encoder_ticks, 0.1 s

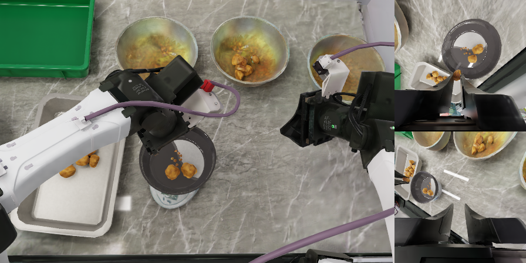R joints -8 71 55 -40 -33 -14, 293 -260 161, 54 48 -69, 38 -87 -31, 29. L joints -49 110 96 -60 3 12, 266 7 126, 15 -24 -96, -87 -49 -1, 15. Camera 3 -10 848, 37 -8 -93, -2 -100 8
1953,2856,2677,1588,1669,1892,29,1494,3299,3142,1369,2084,2188,15

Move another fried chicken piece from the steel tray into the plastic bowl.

1953,2856,2677,1588,1669,1892,30,1481,3355,3109,1482,2072,2135,14
